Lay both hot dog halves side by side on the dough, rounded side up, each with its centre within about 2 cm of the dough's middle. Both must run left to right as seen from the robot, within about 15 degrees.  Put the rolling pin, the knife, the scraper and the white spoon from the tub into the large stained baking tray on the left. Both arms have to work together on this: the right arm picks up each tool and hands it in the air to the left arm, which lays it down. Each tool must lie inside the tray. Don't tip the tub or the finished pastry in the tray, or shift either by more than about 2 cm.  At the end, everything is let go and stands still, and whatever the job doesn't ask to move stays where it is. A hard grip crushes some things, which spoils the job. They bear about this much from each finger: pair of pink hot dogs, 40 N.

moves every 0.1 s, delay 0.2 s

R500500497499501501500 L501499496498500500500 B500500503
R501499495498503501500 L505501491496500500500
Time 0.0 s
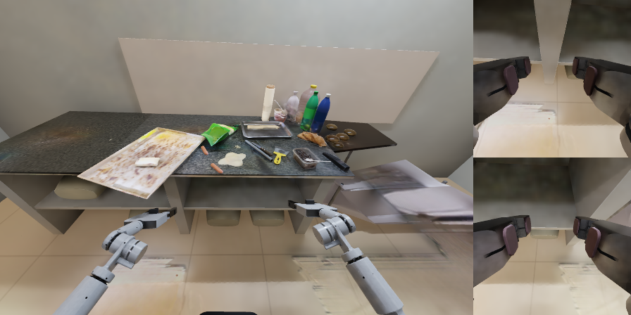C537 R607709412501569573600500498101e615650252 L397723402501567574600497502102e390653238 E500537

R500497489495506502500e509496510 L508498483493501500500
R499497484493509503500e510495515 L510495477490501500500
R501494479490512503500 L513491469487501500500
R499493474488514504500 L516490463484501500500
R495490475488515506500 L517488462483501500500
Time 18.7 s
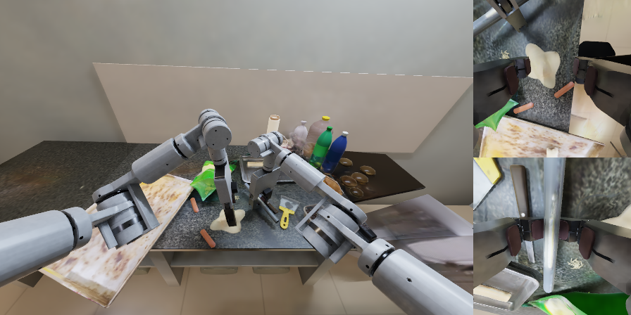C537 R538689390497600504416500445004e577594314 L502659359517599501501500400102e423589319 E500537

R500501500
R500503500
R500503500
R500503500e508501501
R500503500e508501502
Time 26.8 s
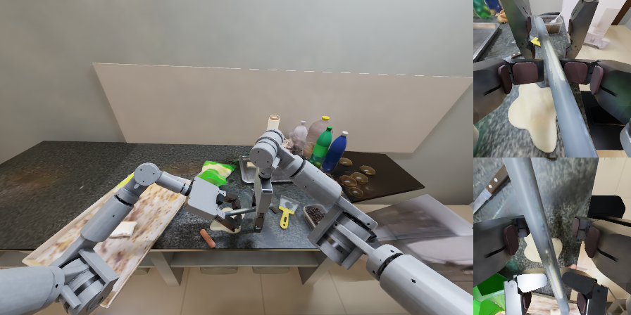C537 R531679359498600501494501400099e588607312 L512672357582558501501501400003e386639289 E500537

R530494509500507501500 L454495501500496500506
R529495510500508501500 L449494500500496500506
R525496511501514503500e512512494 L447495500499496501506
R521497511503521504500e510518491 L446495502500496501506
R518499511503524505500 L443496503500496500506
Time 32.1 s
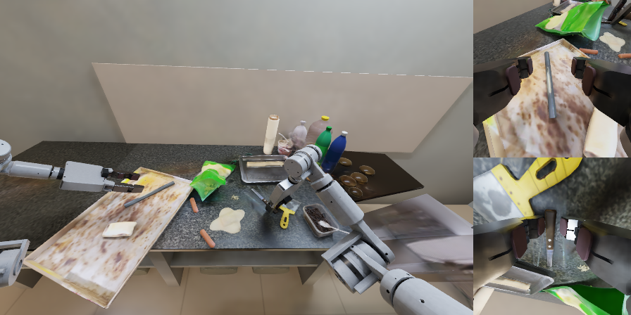C537 R556694384488598518417500445044e601627301 L375664399565561545557500418102e336618278 E500537

R501502500
R501502500
R501502500
R500502500
R500502500
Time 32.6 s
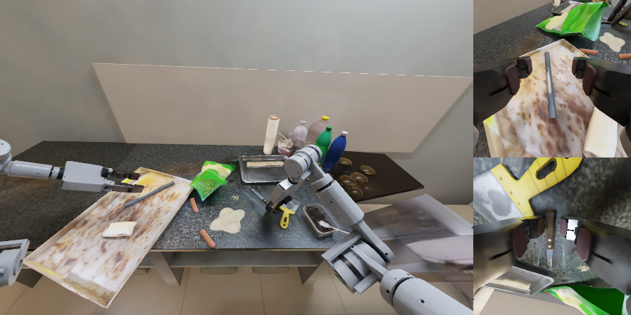C537 R556694384489598518417500445044e601627301 L375664399565561546557500418100e336618278 E500537

R501502500
R501502500
R501502500
R501502500
R501502500
R501502500
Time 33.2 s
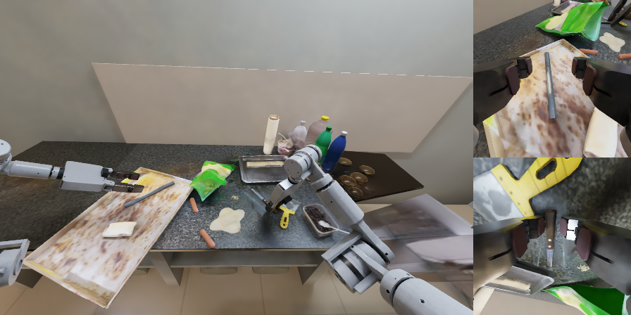C537 R555694384488598518417500445044e601627301 L375664399565561546557500418101e336618278 E500537

R500502500
hold
R501502500
R501502500
R501502500 B500500505
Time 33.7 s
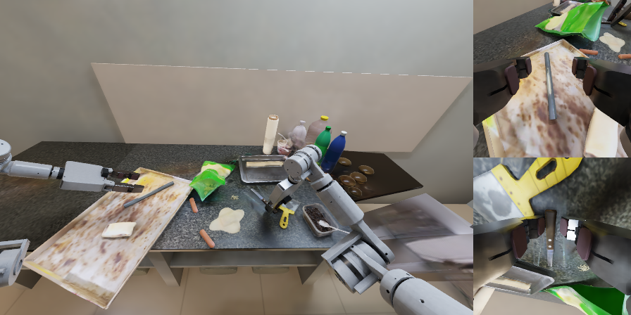C537 R555694384488598518417500445044e601627301 L376664399565561545557500418099e336618278 E500537

R501501500 B500500506
R501501499 B500500507
R502501499 B500500508
R502501499 B500500508
B500500508
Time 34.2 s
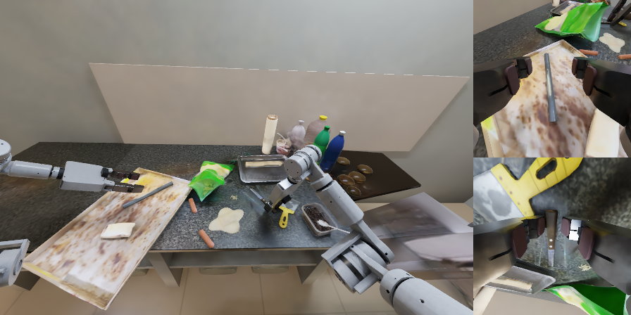C537 R555694385488597519416500445044e601627301 L375664399565561546557500418101e336618278 E500537

B500500507
B500500505
hold
R504502500
hold
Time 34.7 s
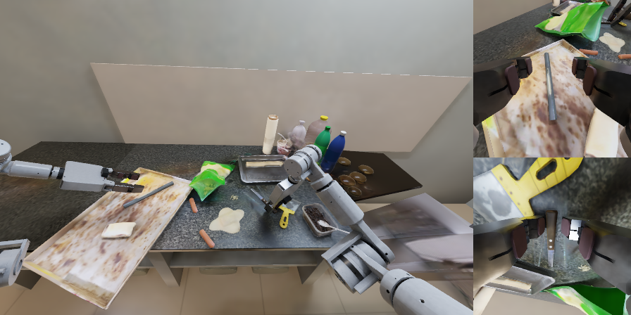C537 R555694384489598518417501445043e601627301 L375664399565561546557500418101e336618278 E500537

hold
hold
hold
hold
hold
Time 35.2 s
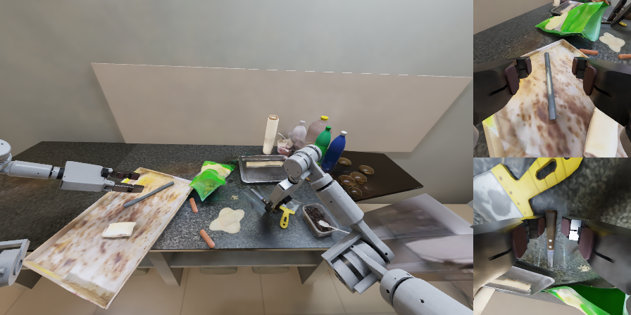C537 R556694384489598518417501445043e601627301 L375664399565561546557500418100e336618278 E500537

hold
hold
hold
R501500499499500500492
R501499499499500500492
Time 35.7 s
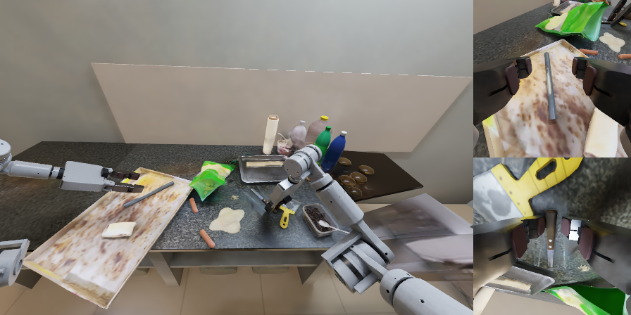C537 R556694384489598518417501445043e601627301 L375664399565561546557500418100e336618278 E500537

R501499500500500500487
R500500500500499500484
R500502500
hold
hold
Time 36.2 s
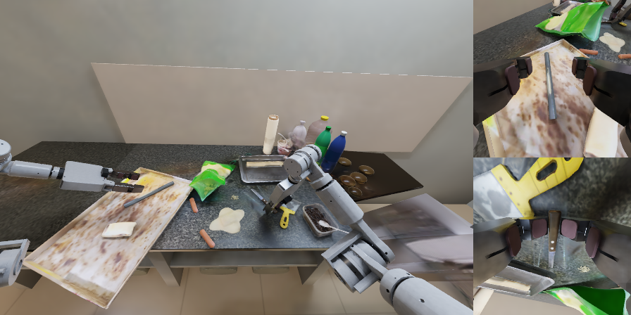C537 R556695384489598517417500444021e601627301 L375664399565561546557500418101e336618278 E500537

hold
hold
hold
hold
hold
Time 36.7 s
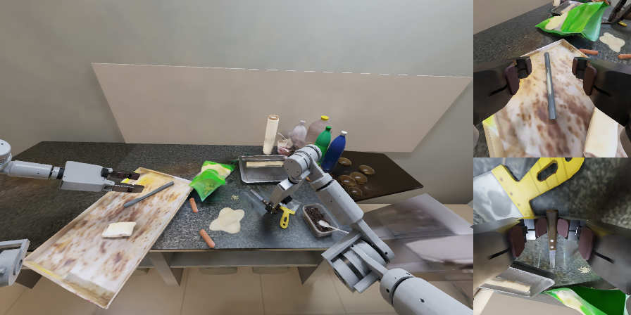C537 R556695384489598517417500444021e601627301 L375664399565561546557500418100e336618278 E500537

hold
hold
hold
hold
hold
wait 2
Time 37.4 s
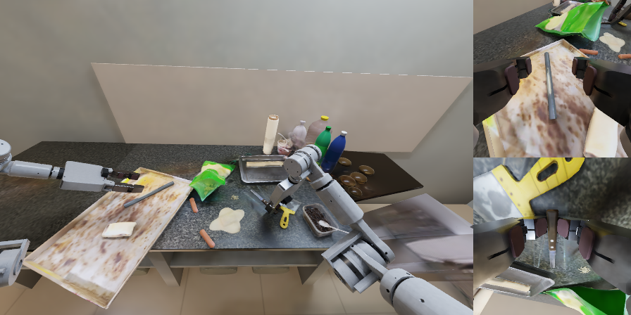C537 R556695384489598517417500444020e601627301 L375664399565561546557500418100e336618278 E500537

hold
hold
hold
hold
hold
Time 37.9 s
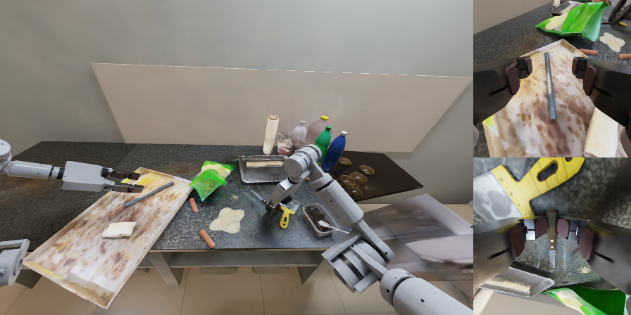C537 R556695384489598517417500444020e601627301 L375664399565561546557500418101e336618278 E500537

hold
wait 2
R500497500 L505499498500500501500
R500494500 L511498496499501502500
R499489500 L524498492499504504500
R499484500 L535496489499505506500
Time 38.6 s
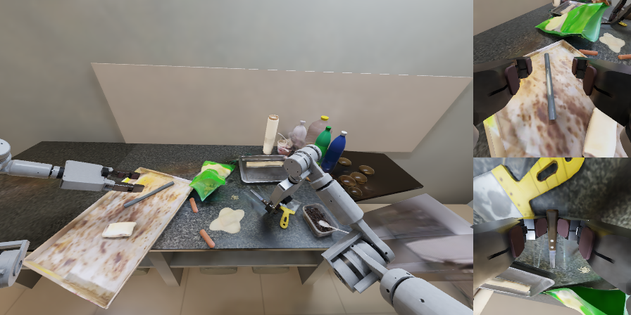C537 R556695383489598517417500444020e601626302 L376663399564562546557501418101e336619278 E500537

R497481500 L549494484498506508500
R496481498 L558493481497508509500
R493482496501495500500 L562492480497509510500
R490483494501490500500 L562491481498509510500
R485484490500484500500 L564492480498509510500
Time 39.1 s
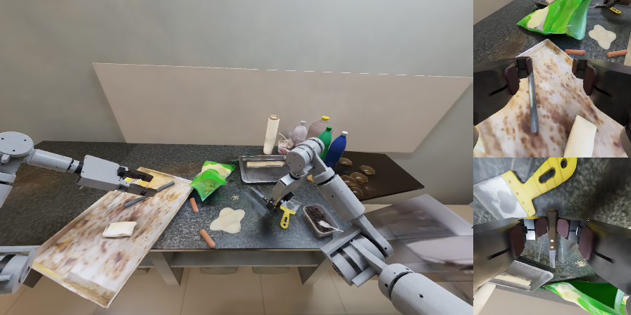C537 R555686382489598517419500442020e600623304 L402661390559573535547503412100e341620282 E500537

R481485487500480500500 L564494480497509510500
R477488484500478501500 L564497480498510510500
R474490482500476501500 L564500481498509510500
R472493481500478500500 L564503480497509510500
R471495480501480500500 L564504480497509510500
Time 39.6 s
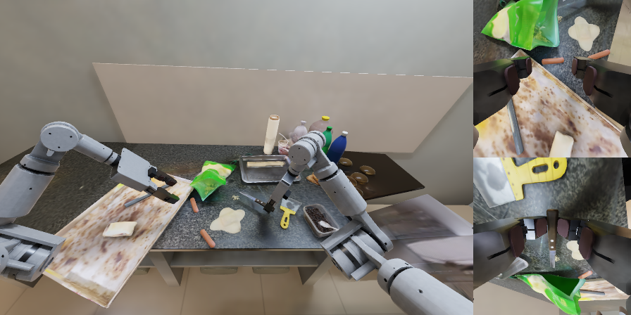C537 R545679375482598511446500416020e599620306 L435660379549585522533505406101e354616297 E500537

R471497479501481500500 L564505480498509510500
R471498479500483500500 L564505480498509510500
R471499479500482500500 L564506479497509510500
R473500480500481500500 L565506479497509510500
R478499484500484500500 L564505480497509510500
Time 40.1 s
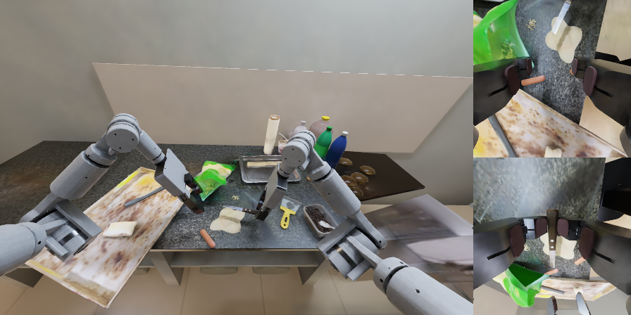C537 R529678364479598505479501402020e594618307 L467664369535593510517504401101e380608313 E500537

R482499488500487500500 L563505480497509510500
R488500492500491500500 L553504483498507508500
R493499495500495500500 L544503486498506507500
R497499498 L529502491499504505500
Re505495503 L519500493500503503500
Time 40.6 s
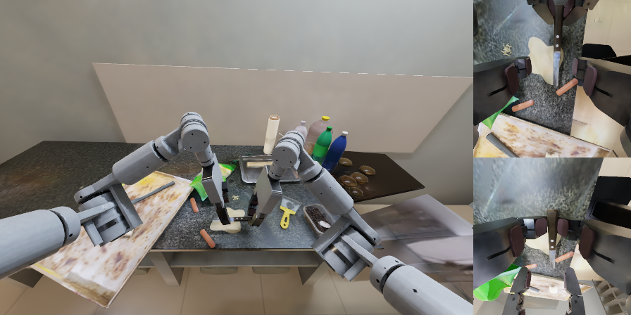C537 R522678358479598501500501400020e591617308 L496668359519598501503500400100e410597320 E500537

Re506496503 L509500497
R502500501 L503500499
hold
hold
hold
